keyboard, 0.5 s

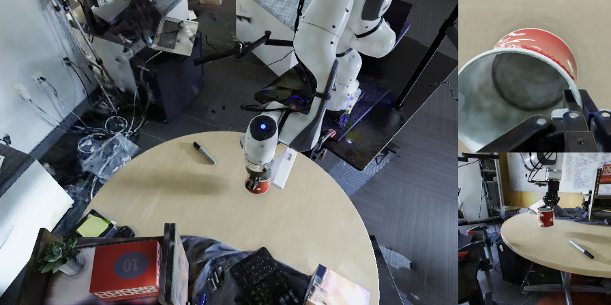R 106 936 544, 3 99 11, -43 11 -90, 5. Camera 1048, 1 81 58, 100 -2 0

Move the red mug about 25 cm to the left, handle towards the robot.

> d31 f23 s31 e24 x5
